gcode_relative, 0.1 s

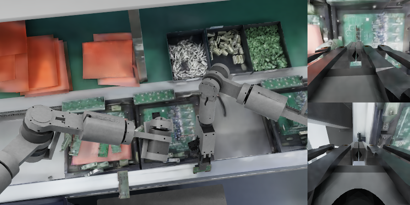R 236 -147 153, -44 1 -90, 90 3 -44, 1. L 388 0 153, 29 -1 -96, 0 -100 1, 1. Camera 18 53 1238, 40 -5 -91, -12 -99 0

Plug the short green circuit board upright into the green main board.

T1 G91 G1 X0.0 Y0.0 Z0.0 A0.0 B0.0 C0.0 S0.0
T2 G91 G1 X0.0 Y0.0 Z-1.8 A0.0 B0.0 C0.0 S0.0
